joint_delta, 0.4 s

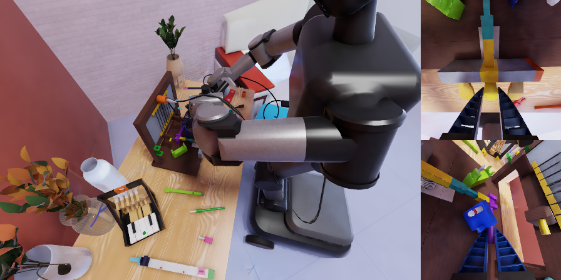R joints -44 -41 66 -56 12 -23 -83, 501 -90 55, 50 72 -48, 71 -2 71, 12. L joints -82 22 -92 -75 85 67 19, 321 -9 60, -8 0 -100, -3 -100 0, 28. Camera 220 458 796, 13 -55 -83, -97 -22 -1

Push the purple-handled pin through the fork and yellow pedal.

R500500500498500501500515 L499500499500501499500515
